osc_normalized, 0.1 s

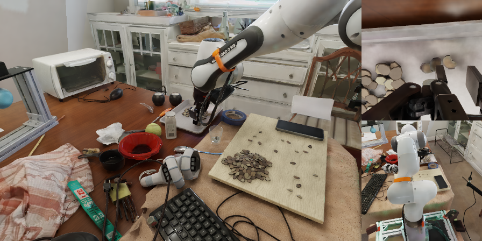R 742 -179 30, 15 -4 -99, 9 100 -3, 27. Camera 382 535 501, 46 -73 -51, -85 -53 0

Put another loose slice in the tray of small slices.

[-0.047, 0.001, 0.076, 0.003, 0.013, 0.006, 0.40]
